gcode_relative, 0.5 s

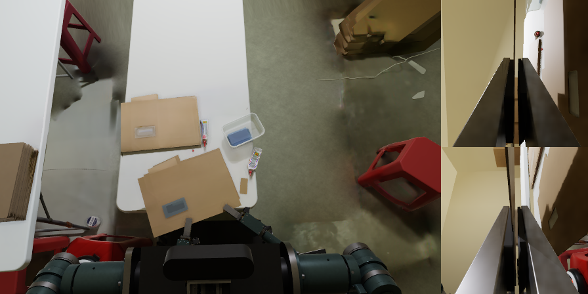R 222 -57 94, 60 80 0, 0 0 -100, 2. L 175 95 95, 98 -18 0, 0 0 -100, 2. Camera 61 -16 1291, 33 -2 -94, -3 -100 1

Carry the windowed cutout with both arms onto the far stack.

T1 G91 G1 X22.3 Y12.3 Z3.6 A0.1 B0.4 C-1.0 S0.0
T2 G91 G1 X24.7 Y13.3 Z3.5 A0.0 B0.1 C-0.9 S0.0
